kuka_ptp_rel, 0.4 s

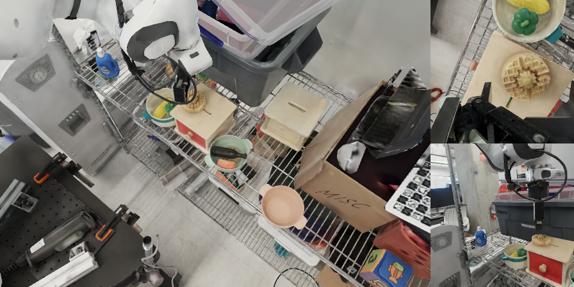R joints 10 43 -18 -86 16 127 49, 721 -47 182, 2 2 -100, 88 48 3, 88. Camera 365 -455 891, 34 30 -89, 64 -77 -1

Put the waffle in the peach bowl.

PTP_REL {A1 -0.28, A2 -0.12, A3 0.39, A4 0.02, A5 0.01, A6 -0.09, A7 -0.10}
